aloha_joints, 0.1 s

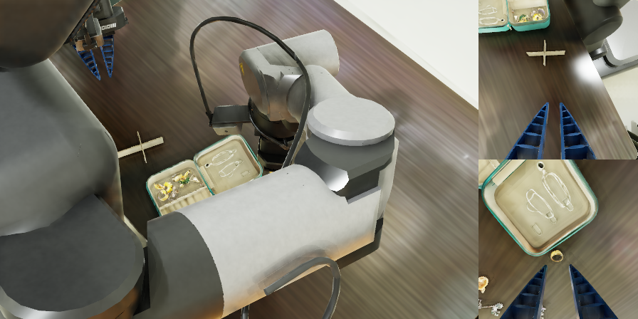R joints -81 -26 96 -72 98 -60 25, 376 -35 43, 0 0 -100, 71 70 0, 30. L joints -14 74 -31 -105 -81 -69 4, 224 269 104, -18 -47 -86, -94 34 0, 15. Camera 32 -357 955, 28 35 -89, 78 -62 0
[-0.239, 1.297, -0.543, -1.836, -1.419, -1.202, 0.071, 0.15, -1.414, -0.457, 1.671, -1.260, 1.715, -1.051, 0.435, 0.30]

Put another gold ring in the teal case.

[-0.239, 1.297, -0.543, -1.836, -1.419, -1.202, 0.071, 0.16, -1.389, -0.430, 1.684, -1.226, 1.730, -1.029, 0.426, 0.30]
